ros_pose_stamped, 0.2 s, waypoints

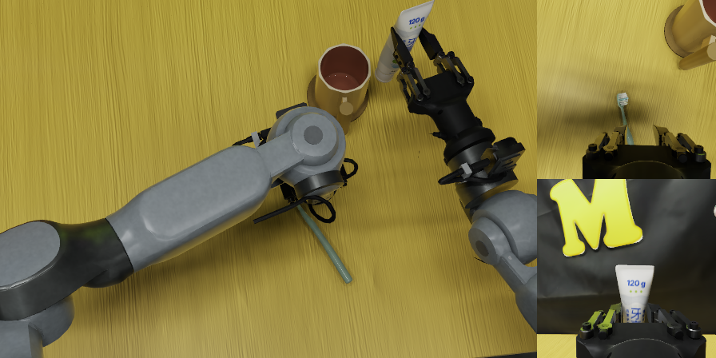R 632 -213 258, 96 29 -3, 28 -95 -16, 35. L 473 -75 72, 11 -7 -99, 21 -97 9, 39. Camera 114 36 1345, 29 -3 -96, -12 -99 0
right_pose: {position: {x: 0.6324, y: -0.2133, z: 0.2584}, orientation: {x: -0.716, y: -0.050, z: -0.679, w: 0.157}}
right_gripper: {position: 0.0348}
left_pose: {position: {x: 0.4730, y: -0.0752, z: 0.0724}, orientation: {x: 0.992, y: 0.110, z: 0.051, w: 0.041}}
left_gripper: {position: 0.0386}

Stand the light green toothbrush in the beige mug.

right_pose: {position: {x: 0.6410, y: -0.2066, z: 0.2547}, orientation: {x: -0.703, y: -0.086, z: -0.690, w: 0.146}}
right_gripper: {position: 0.0000}
left_pose: {position: {x: 0.4672, y: -0.0715, z: 0.0666}, orientation: {x: 0.989, y: 0.145, z: 0.018, w: 0.028}}
left_gripper: {position: 0.0377}
